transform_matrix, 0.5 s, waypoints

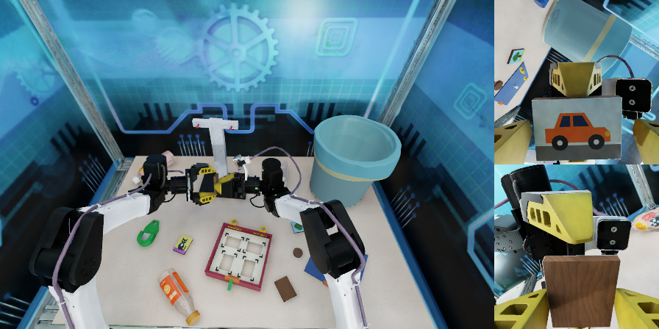R 451 50 199, 6 100 -2, 84 -7 -53, 45. L 451 68 204, 23 -96 -17, 53 -2 85, 75. Camera -42 -63 807, 69 3 -72, 2 -100 -1
right matrix: 0.532 0.845 0.061 0.451 -0.012 -0.065 0.998 0.050 0.847 -0.531 -0.025 0.199; gripper: 0.045
left matrix: 0.815 0.531 0.233 0.451 0.286 -0.019 -0.958 0.068 -0.504 0.847 -0.168 0.204; gripper: 0.075

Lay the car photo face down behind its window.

right matrix: 0.564 0.809 0.166 0.427 0.060 -0.240 0.969 0.033 0.824 -0.537 -0.184 0.176; gripper: 0.000
left matrix: 0.868 0.437 0.235 0.428 0.340 -0.180 -0.923 0.107 -0.361 0.881 -0.305 0.204
